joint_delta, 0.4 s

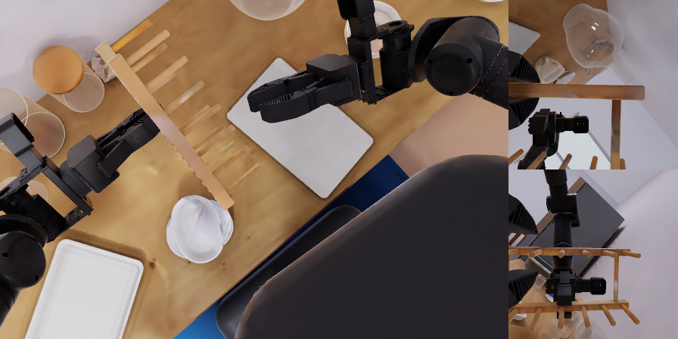R joints 19 -40 8 -110 -68 26 59, 296 -100 252, 24 95 18, 64 -1 -77, 39. L joints -60 47 -102 -83 100 2 -54, 397 20 201, 0 -100 -2, -63 -1 77, 14. Camera 159 24 887, 12 -9 -99, -63 -78 0

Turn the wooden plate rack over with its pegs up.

R497504503499500499498501 L502495502512501496485487
